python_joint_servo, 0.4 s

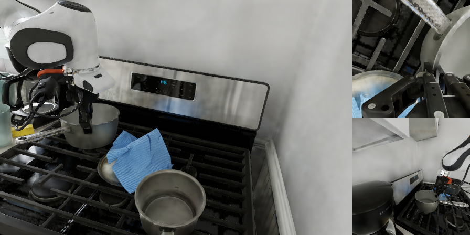R joints -13 9 -3 -126 15 140 22, 562 -132 126, 15 15 -98, 74 64 21, 8. Camera 124 -605 474, 83 35 -43, 43 -90 10
arm.servo_j([-0.222, 0.156, -0.060, -2.194, 0.269, 2.449, 0.389])
arm.gripper.move(0.008)

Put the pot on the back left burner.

arm.servo_j([-0.215, 0.154, -0.051, -2.204, 0.300, 2.479, 0.377])
arm.gripper.move(0.000)
